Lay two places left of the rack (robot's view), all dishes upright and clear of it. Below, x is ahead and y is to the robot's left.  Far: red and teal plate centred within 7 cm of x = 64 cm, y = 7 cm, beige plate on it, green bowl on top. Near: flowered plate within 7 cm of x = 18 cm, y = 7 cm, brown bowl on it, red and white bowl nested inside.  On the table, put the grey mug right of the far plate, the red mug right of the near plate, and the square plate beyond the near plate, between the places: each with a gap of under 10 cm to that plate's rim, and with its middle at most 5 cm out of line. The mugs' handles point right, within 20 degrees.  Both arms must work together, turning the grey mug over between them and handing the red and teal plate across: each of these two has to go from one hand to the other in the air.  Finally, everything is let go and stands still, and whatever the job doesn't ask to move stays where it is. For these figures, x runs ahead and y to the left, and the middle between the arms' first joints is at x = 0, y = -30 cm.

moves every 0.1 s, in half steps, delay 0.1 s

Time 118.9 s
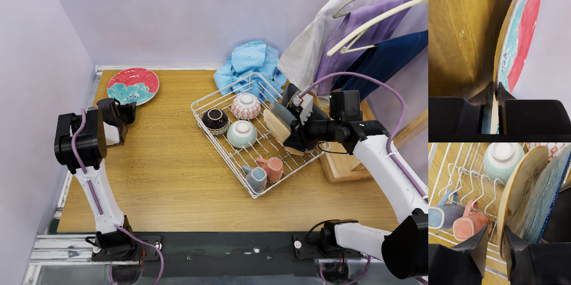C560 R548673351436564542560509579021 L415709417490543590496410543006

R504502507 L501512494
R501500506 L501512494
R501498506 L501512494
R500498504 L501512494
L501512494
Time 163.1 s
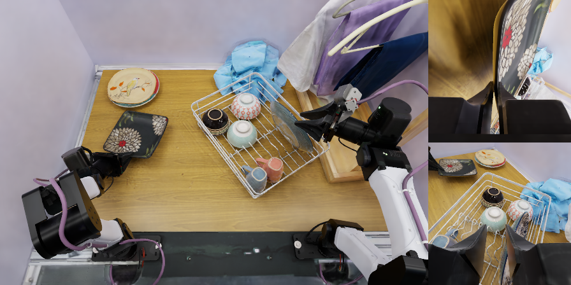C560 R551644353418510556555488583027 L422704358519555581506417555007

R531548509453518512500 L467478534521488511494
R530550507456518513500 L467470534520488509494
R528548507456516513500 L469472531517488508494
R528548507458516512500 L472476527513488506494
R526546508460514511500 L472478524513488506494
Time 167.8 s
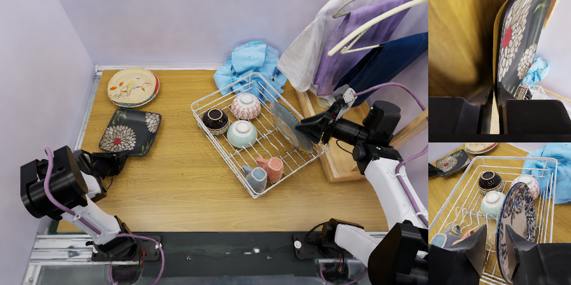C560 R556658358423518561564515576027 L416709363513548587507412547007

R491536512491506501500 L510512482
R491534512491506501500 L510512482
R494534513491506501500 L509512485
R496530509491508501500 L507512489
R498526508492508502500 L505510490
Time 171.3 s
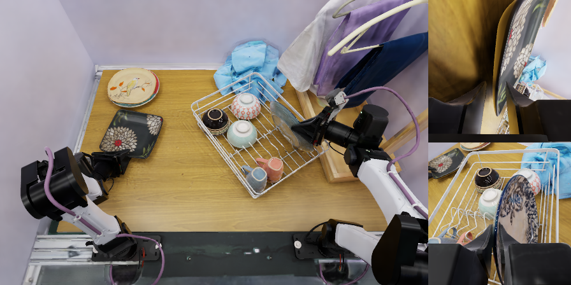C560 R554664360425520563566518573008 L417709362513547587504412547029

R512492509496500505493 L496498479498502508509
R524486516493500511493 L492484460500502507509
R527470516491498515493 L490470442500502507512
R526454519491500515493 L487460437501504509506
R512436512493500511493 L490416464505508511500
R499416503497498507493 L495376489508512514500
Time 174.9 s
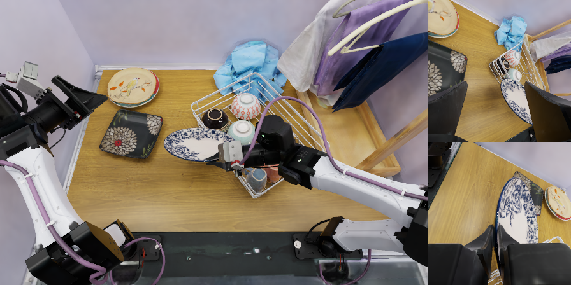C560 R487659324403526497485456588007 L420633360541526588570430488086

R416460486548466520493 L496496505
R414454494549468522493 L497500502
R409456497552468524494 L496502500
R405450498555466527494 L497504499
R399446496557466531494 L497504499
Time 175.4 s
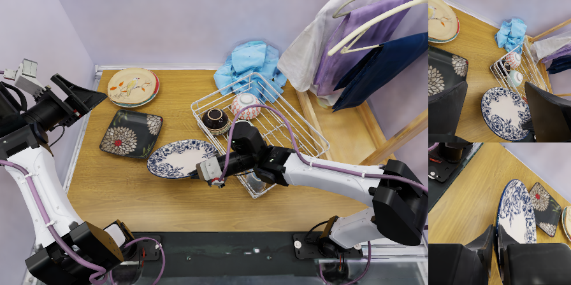C560 R476670318408533481466451580007 L419632361541525588572432486086

R394448495555464532494 L497504499
R393454493554464530494 L497504499
R393456493552462531494 L497504499
R412446498545470531494
R414448497545470531494
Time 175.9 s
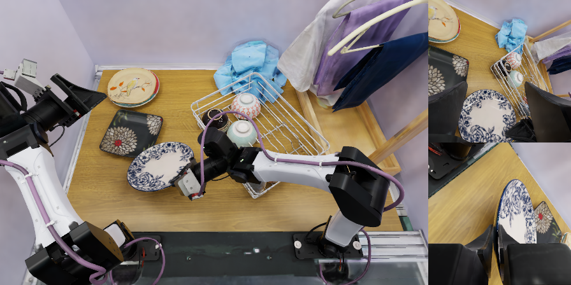C560 R462679315413539469451441564007 L419632361540525588572432487086

R410450495545468531493
R394456495547464530494
R405452495540468531494
R411460489539468530494
R414466487537468529494
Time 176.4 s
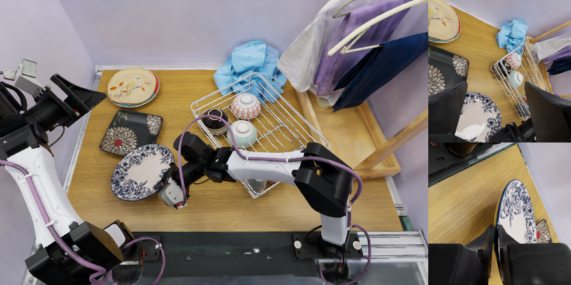C560 R450686314419544462442435549007 L419632361540525588572432487086

R401472488539466530494
R415460491536472532494
R429472487532476532493
R442476489526480531494
R439478493525484534494
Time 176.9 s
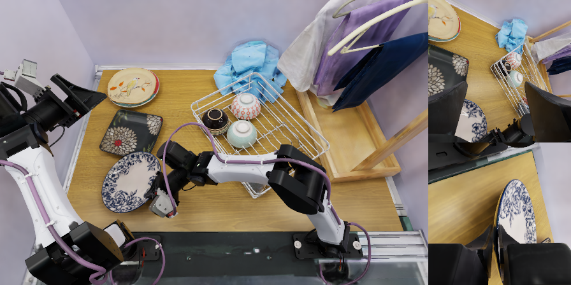C560 R443696310425550456434433535007 L419633361540525588572431488086

R439466500524486535494
R445464499521488534494
R454470498516492530494
R457474498515492528494
R460478496513494525494
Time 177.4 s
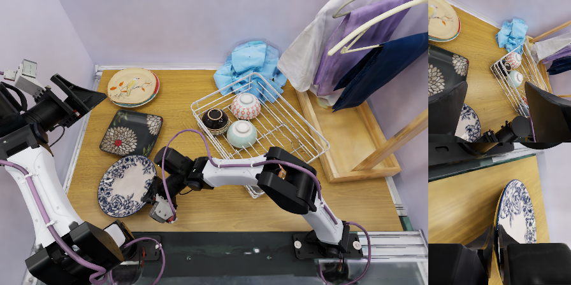C560 R439701309425549455436429529007 L419633361540525588572431488086

R465480496512494523494
R469484496511494521494
R472488493510496520493
R474492492509496518494
R477494493509496515494
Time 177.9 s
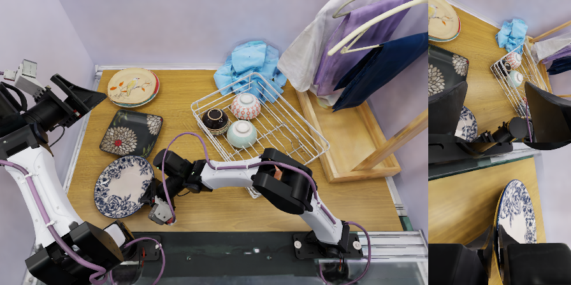C560 R437703309424547455439426527007 L419633361540525588572431488086

R477490493508496514494
R480488494508496514494
R482488494507496512494
R483488496507496512494
R483488496507496512494
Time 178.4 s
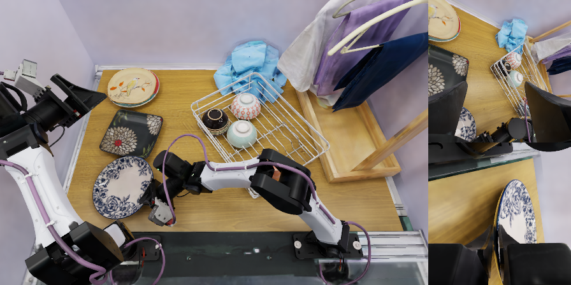C560 R436703309423546455440425526007 L419633361540525588572431488086

R482488494507496512494
R483486496507498512494
R486484497506498510494
R490484499505498509494
R491482505504500507494
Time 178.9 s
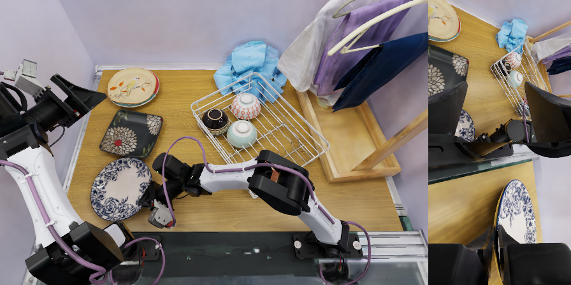C560 R435704307423545455441423524007 L419633361540525588572431488086

R493482507504500507494
R494482509504500507494
R494482509504500507494
R494484509504500507494
R485494495504500507494
R479504485503500505494
R478508483
R479518478
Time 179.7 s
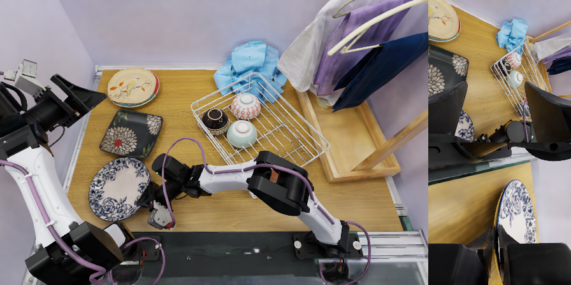C560 R434704307422544455442422523007 L419633361540525588572431488086

R480516479
R483518484
R489522490
R493524493495504496494
R497524495494504494494
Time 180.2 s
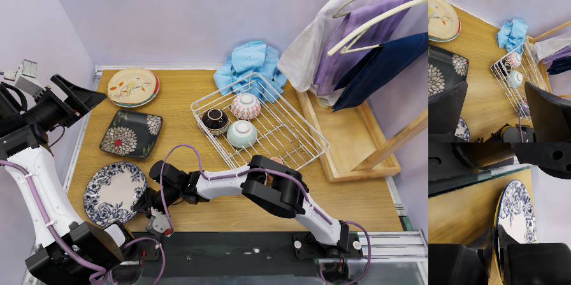C560 R431706304421542455445419520007 L419633361540525588571431488086

R500528496494504494493
R502532496493504493494
R504534495494504490494
R505532497494504490493
R509530495493504488494
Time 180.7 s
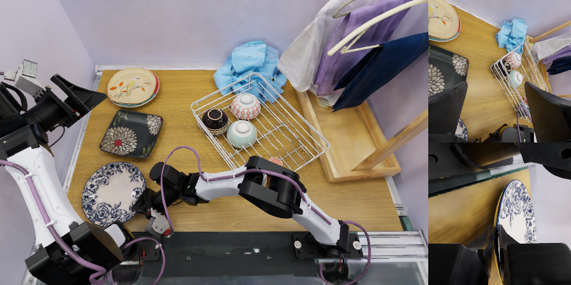C560 R430707304420541455447417519007 L419633361540525588571431488086

R509530495493504488494
R509530495492504486494
R509530495492504486493
R509528495492504486494
R509528495493504488494
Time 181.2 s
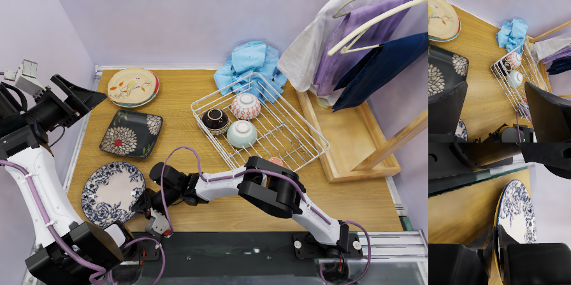C560 R430707304420540455448417519007 L419633361540525588571431488086

R510528496493504488494
R510528496494502487494
R511526495494502487494
R512526497494502487494
R512526497495502489494
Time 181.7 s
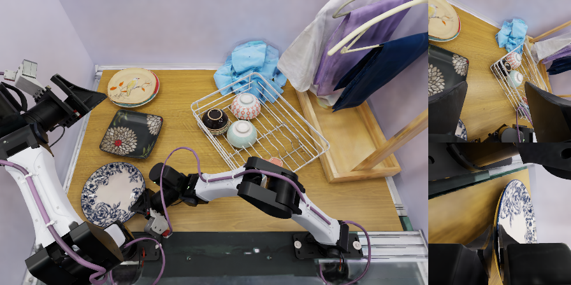C560 R429707304420540456448417520007 L419633361540525588571431488086

R512526497495502489494
R512526497495502489494
R512524497495502489494
R512524497495502489494
R512522497496502490494
R511522498496500490494
R512520497496500490494
R511520495496500490494
R510520496498500492493
R511520498498500492493
R511518498498500492493
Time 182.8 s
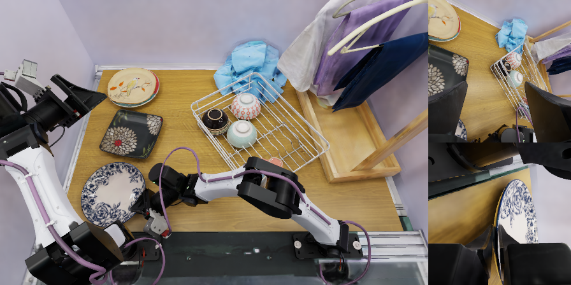C560 R429708304420541456447418521008 L419633361540525588571431488086

R509516499497500495493
R509514499
R508514498
R508514498497500495523
R508514498497500495523
R504508500499500498520
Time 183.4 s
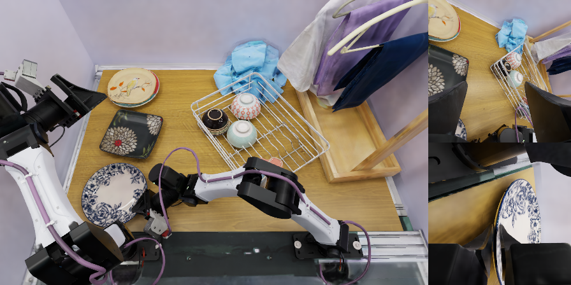C560 R430709303421542456445419522018 L419633361540525588571431488086

R504506500
R506508499
R506508499
R506508499
R523492502499500498508
R539478506499500498508
R557462509499500498513
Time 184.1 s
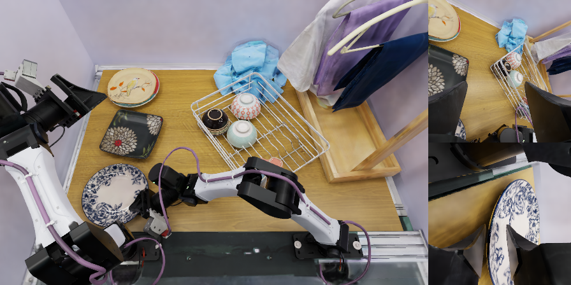C560 R430708303421542456445420522031 L419633361540525588571431488086

R563448511500498500508
R548412517502500503506
R529372520504498510500
R509326518507500515500
R490328518510498524500
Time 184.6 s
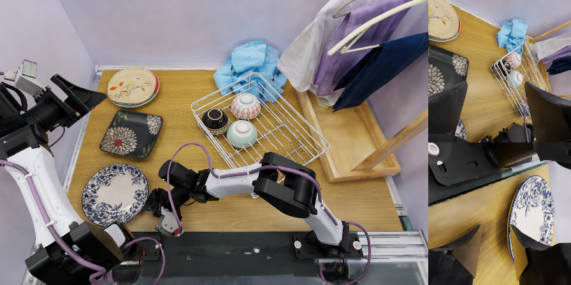C560 R444708302428551453433431527041 L419633361540525588571431488086

R467330523516498537500
R450342529519498547500
R446358531520498551500
R443358530521498553500
R440356532522496555500
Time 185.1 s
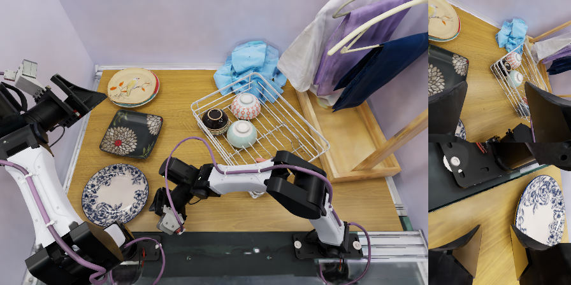C560 R449704301433556452427439530041 L419633361540525588571431488086

R441358530521496553500
R444370527520496551500
R456354520516496542500
R492358517505506527500
R522360517497518514500
